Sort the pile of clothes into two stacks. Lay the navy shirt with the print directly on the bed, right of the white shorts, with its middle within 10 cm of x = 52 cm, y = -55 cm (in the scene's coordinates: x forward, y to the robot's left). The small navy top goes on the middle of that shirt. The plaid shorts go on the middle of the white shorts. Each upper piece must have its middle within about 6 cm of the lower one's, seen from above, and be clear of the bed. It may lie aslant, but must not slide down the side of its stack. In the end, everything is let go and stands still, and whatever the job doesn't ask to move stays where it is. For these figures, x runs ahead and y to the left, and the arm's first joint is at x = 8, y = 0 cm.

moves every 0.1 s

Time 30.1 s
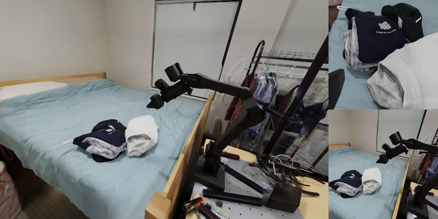C525 R489560394428562532541501591086

R497500501
R490501504
R480501507
R469503511498500501500
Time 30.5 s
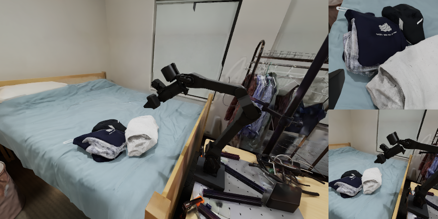C525 R483562396429563531541501591086

R459506513
R451510516498501501500
R445516517498501500500
R441523518497501500500
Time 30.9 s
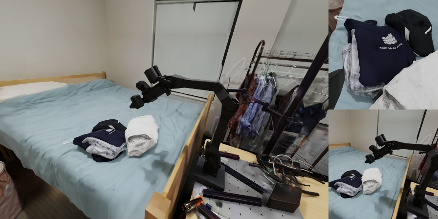C525 R463568402429564530541504591086

R438530517
R438537516497500501500
R440543515497500501500
R443547513497500501500
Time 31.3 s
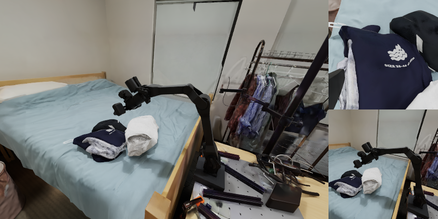C525 R439585409429565528542507590086

R448550510497500500500
R454552508
R461550506498501500500
R468545505
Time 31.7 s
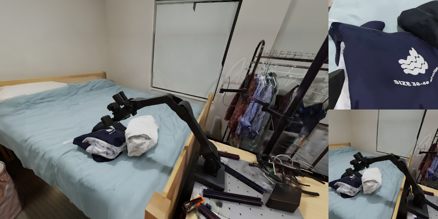C525 R422607411430566526542510590086

R475538504498500501500
R483529503
R490517501
R496505501
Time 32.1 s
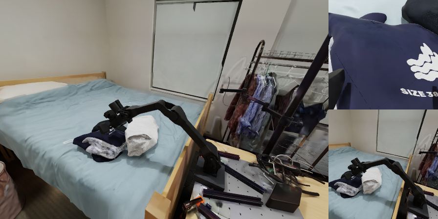C525 R417618412430566525542511590086

hold
R499498501
hold
R499498500
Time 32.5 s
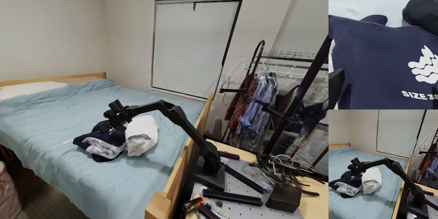C525 R416618412429566525542512590086

hold
hold
hold
R496504500500501500460
R492508499500500500460
